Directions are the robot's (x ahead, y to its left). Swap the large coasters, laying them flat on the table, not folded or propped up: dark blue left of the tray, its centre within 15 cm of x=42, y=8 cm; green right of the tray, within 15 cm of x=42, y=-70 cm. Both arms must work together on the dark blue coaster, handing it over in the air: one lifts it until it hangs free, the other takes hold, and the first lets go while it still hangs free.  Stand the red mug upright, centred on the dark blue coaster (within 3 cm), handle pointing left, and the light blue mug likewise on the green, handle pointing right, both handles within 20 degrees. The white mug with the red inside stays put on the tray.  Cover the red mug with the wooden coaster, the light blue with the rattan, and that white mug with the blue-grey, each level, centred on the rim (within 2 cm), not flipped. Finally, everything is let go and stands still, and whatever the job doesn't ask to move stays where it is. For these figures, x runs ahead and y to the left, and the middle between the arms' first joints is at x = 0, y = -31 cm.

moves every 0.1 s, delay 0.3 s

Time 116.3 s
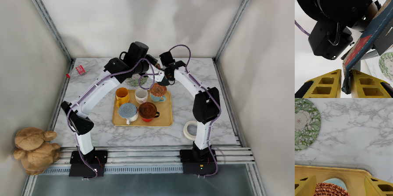C559 R523705418485586549599514506054 L508649396553557563463582457009

R411507557529465502500 L413497510487487506492
R434498541524474503500 L418513510484487507492
R459490523518483503500 L421527512481488507492
R479482511512490503500 L426545509478488506492
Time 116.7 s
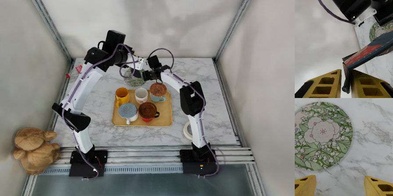C559 R501717433472578556592506538054 L479644407535562570470578445009

R486478511511494504500 L430552507479488504492
R488480509509496504500 L437558504480488502492
R489482509509497503500 L443563504481488501492
R491484508508497503500 L446558507485487500492
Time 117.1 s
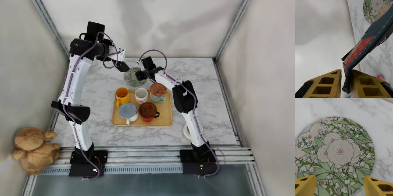C559 R491721438463572558585502552054 L453649416519571568478571433009

R492487506506498503500 L446552512489487499492
R494490503504499502500 L446553515490486499492
R496493501 L445558517489485499492
R498496500 L457563511490488499492
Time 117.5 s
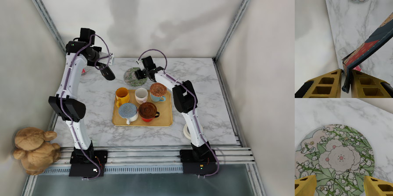C559 R489718440460569561584500554054 L434669420506583555488556418009

R499497499 L468562503492490499492
R500498500 L483556488496494499492
R501498500 L491546481500496499492
R501498500 L494530470505496499492
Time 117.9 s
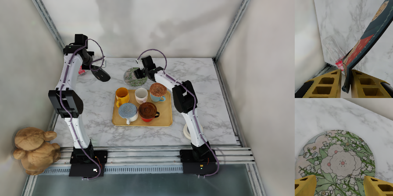C559 R488717441459567562583500555054 L419688426499588548499548412009

R501498500 L494515463509496499492
R501498500 L494505463513496499492
L494505464514497499492
L494510469512497499492
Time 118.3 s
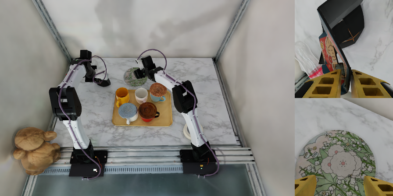C559 R488717441459566562583500555054 L417711418498591541500541409009

L494514472510497499492
L494515476508497499492
L494514477508497499492
L494513478508497499492
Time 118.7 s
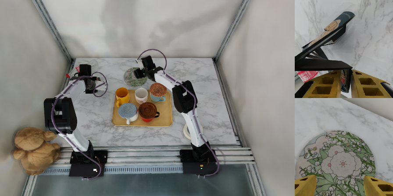C559 R488717441459566562583500555054 L418717406498586550500550414009

L494513478508497499492
L494509482508497499492
L494505485507497499492
L495502488506497499492
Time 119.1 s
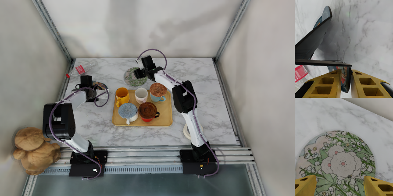C559 R488717441459566562583500555054 L418726398498584554501554416009

L495502489506498499492
L495502488505498499492
L495503488503498499492
L495502489503498499492
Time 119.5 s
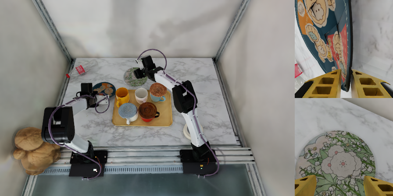C559 R488717441459566562583500555054 L418731394497581559501559419009

L495502489503498499492
L495503487502498499492
L496503487502498499492
L496500490
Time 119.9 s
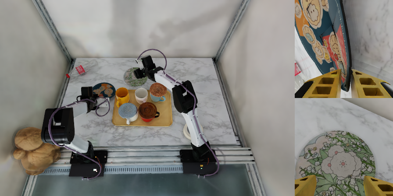C559 R488717441459566562583500555054 L418733392497579561501561421009

L495498492
L495496494501498499514
L496496494500498499507
L496497492
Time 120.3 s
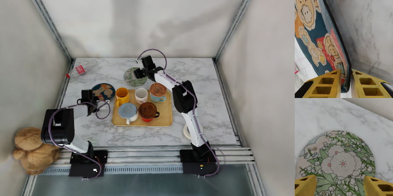C559 R488717441459566562583500555054 L418736390497578562501563422009

L496498492
L496499492
L498502493
L500505493497499499500
